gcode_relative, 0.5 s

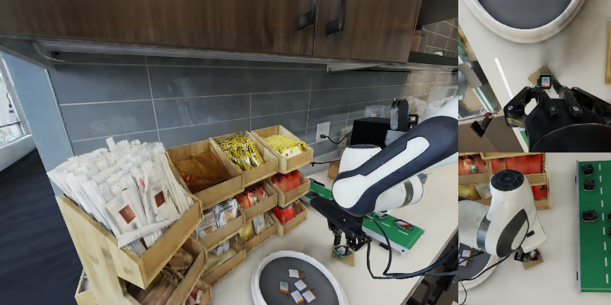R 378 -54 31, 0 0 -100, 97 -25 0, 38. Camera 167 491 528, 81 -49 -32, -53 -85 -4

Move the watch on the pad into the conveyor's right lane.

G91 G1 X-0.7 Y0.3 Z-10.6 A0.0 B-0.1 C-0.4 S47.5
